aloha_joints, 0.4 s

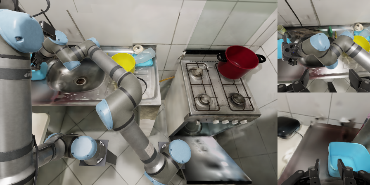R joints 135 -40 42 -131 -52 -44, 438 623 975, -9 80 -59, 98 18 10, 42. L joints 84 -113 74 -76 -87 -5, 353 363 1253, 44 -1 -90, -1 -100 1, 88. Camera -100 -21 1642, 49 0 -87, 3 -100 2
[1.469, -1.977, 1.295, -1.320, -1.520, -0.085, 1.00, 2.361, -0.696, 0.731, -2.290, -0.899, -0.766, 0.48]

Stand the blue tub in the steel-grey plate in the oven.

[1.469, -1.977, 1.295, -1.320, -1.520, -0.085, 1.00, 2.382, -0.585, 0.546, -2.228, -0.913, -0.746, 0.48]
